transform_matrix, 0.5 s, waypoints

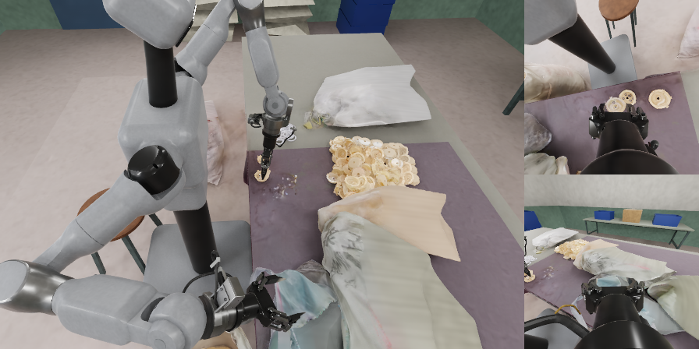R 306 -444 254, 76 33 -56, 40 -92 2, 88. L 277 124 62, -16 -24 -96, 19 94 -27, 58. Camera 216 -725 991, 4 67 -74, 100 -6 0
right matrix: 0.503 0.402 0.765 0.306 0.236 -0.916 0.325 -0.444 0.831 0.017 -0.556 0.254; gripper: 0.088
left matrix: -0.969 0.189 -0.160 0.277 0.224 0.945 -0.240 0.124 0.106 -0.268 -0.958 0.062; gripper: 0.058

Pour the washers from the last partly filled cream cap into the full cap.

left matrix: -0.833 0.540 -0.117 0.275 0.552 0.800 -0.237 0.133 -0.034 -0.262 -0.964 0.062; gripper: 0.048
